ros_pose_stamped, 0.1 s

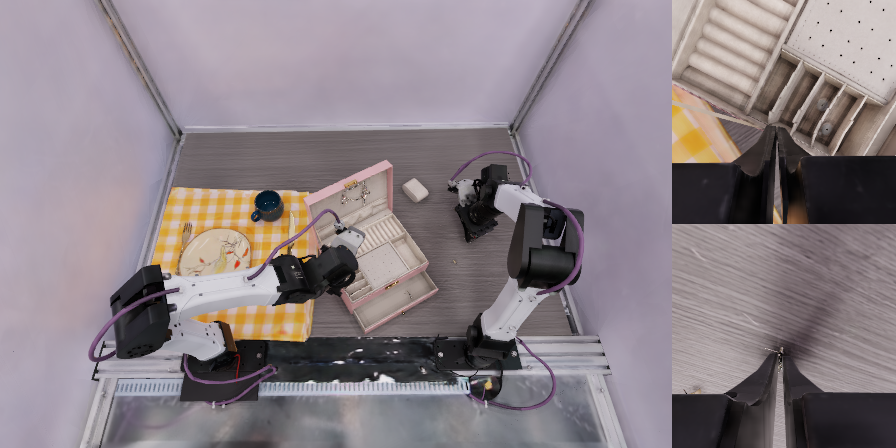R 321 -347 16, 22 11 -97, 43 -91 -1, 4. L 174 24 104, 58 -37 -73, -54 -84 -1, 0. Camera -168 20 947, 50 1 -87, 0 -100 -1
right_pose: {position: {x: 0.3212, y: -0.3467, z: 0.0159}, orientation: {x: -0.968, y: -0.216, z: -0.121, w: 0.031}}
right_gripper: {position: 0.0037}
left_pose: {position: {x: 0.1737, y: 0.0240, z: 0.1043}, orientation: {x: 0.892, y: -0.265, z: 0.352, w: 0.101}}
left_gripper: {position: 0.0000}

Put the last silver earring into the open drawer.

right_pose: {position: {x: 0.3187, y: -0.3467, z: 0.0187}, orientation: {x: -0.969, y: -0.218, z: -0.113, w: 0.033}}
right_gripper: {position: 0.0000}
left_pose: {position: {x: 0.1713, y: 0.0260, z: 0.0985}, orientation: {x: 0.894, y: -0.269, z: 0.343, w: 0.099}}
